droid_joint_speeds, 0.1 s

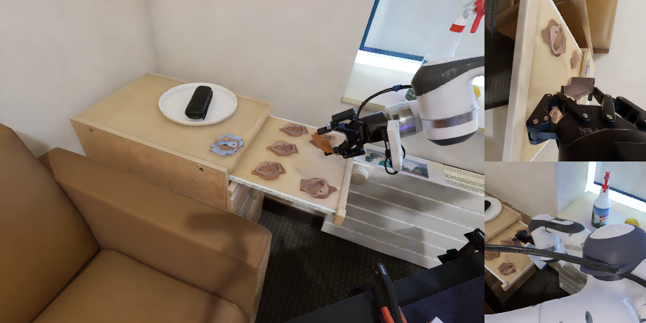R joints -78 80 55 -123 -1 157 -23, 556 45 30, 29 84 -46, 20 41 89, 73. Camera 45 432 492, 70 -21 -68, -24 -97 5

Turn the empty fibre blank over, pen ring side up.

[0.26, -0.12, -0.12, 0.28, 0.56, -0.42, 1.07, 0.37]
